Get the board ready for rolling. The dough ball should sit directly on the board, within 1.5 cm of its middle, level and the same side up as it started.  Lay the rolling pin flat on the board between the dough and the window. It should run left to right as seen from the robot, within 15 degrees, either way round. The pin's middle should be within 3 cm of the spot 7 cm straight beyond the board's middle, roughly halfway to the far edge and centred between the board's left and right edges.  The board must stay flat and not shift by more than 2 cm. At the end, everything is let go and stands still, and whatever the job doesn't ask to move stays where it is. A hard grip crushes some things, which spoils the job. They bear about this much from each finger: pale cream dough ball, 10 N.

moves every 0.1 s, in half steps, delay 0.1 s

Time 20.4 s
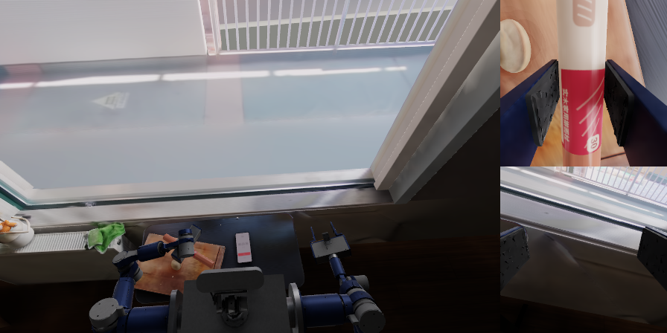C555 R581815379494540591596476517086e604793239 L421827355482598510545500589031e373777326

L465516516500462500490e484500493
L469524514500462500490
L475528510502466500490
L484522507500476500490
L488518505500480500490
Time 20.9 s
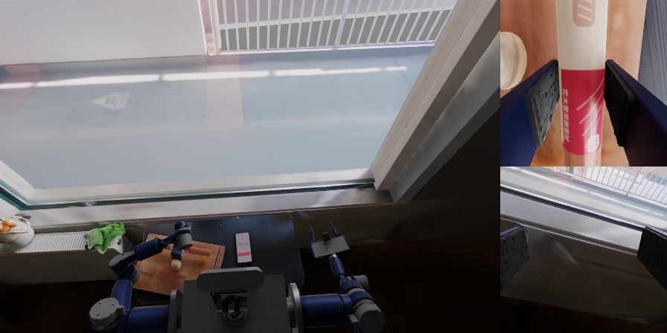C555 R581815379494540591596476517086e604793239 L413833358480598503515500599031e370778324

L490516505500480500490e511522485
L490514503500484500490e515526483
L494514502500486500490
L494512502500488500490
L496506502500492500490
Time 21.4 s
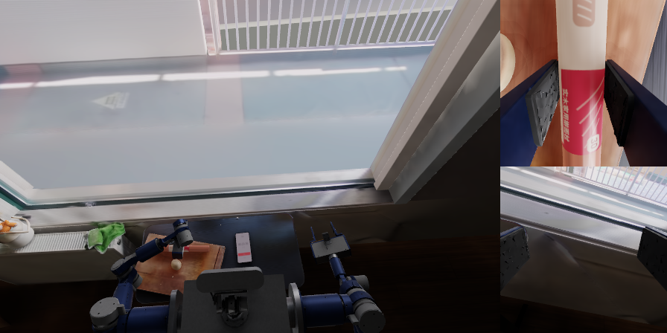C555 R581815379494540591596476517086e604793239 L410836360479598500500500600031e371782320

L498506500e515518487
L500508500e519522483
L502512498
L500508500
hold
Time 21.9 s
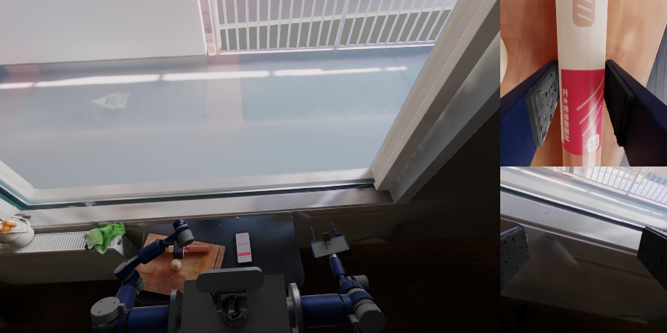C555 R581815379494540591596476517086e604793239 L409838360479598500497500600031e373785318

Le506508494
Le506508494
hold
hold
hold
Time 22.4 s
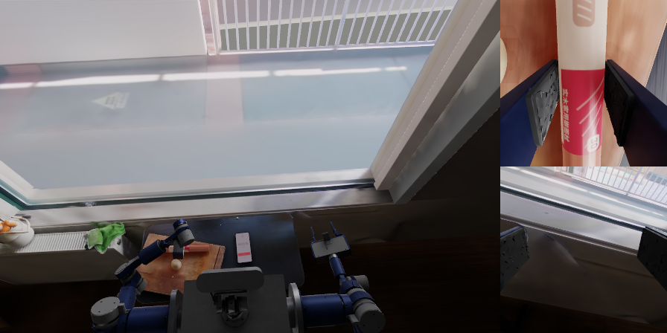C555 R581815379494540591596476517086e604793239 L409838360479598500497500600031e375786318

L500500500500500500520
L500500500500500500520
L504480500500498500513
L510460499e524502508
L516434497500500500506e535498518
L520416495500502500506
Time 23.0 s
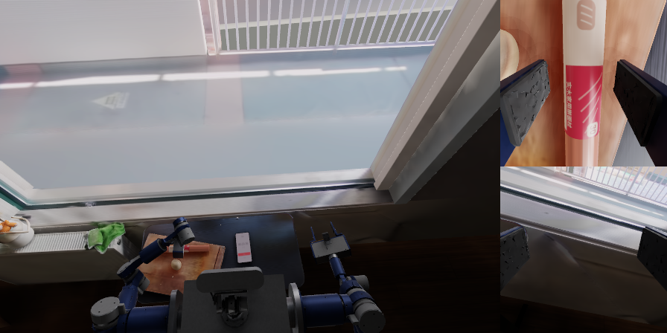C555 R581815379494540591596476517086e604793239 L410833359479598499496500600051e377786319

L522402493502502500533
L525398488502500500531
L517440491500500500510e539490521
L506482498e518502503
hold
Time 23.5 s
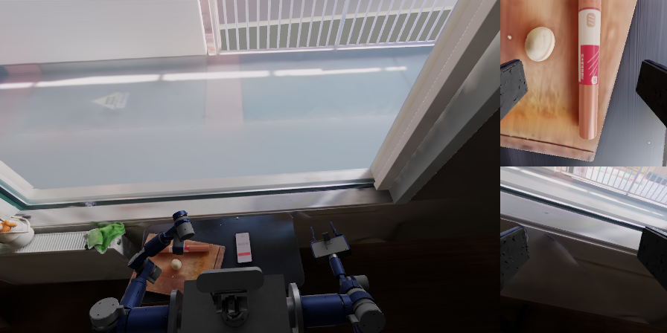C555 R581815379494540591596476517086e604793239 L416813358479598500497499600086e387781327

hold
hold
hold
hold
hold
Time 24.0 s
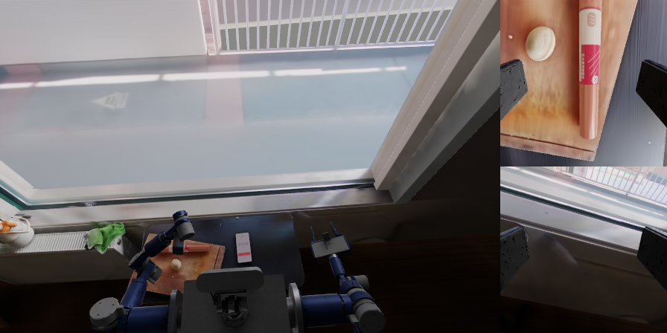C555 R581815379494540591596476517086e604793239 L416813357479598500497499600086e387782326

hold
hold
hold
hold
hold
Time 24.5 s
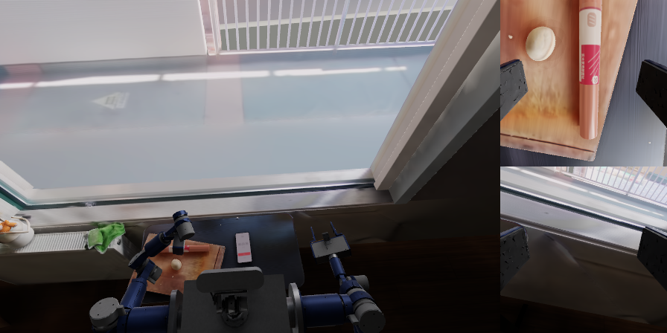C555 R581815379494540591596476517086e604793239 L416813357479598500497499600086e387782326

hold
hold
hold
hold
hold
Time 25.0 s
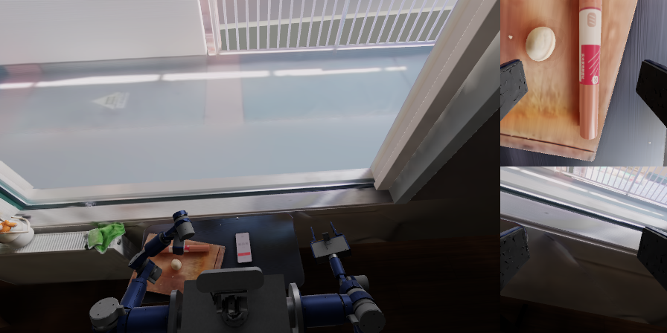C555 R581815379494540591596476517086e604793239 L416813357479598500497499600086e387782326

done
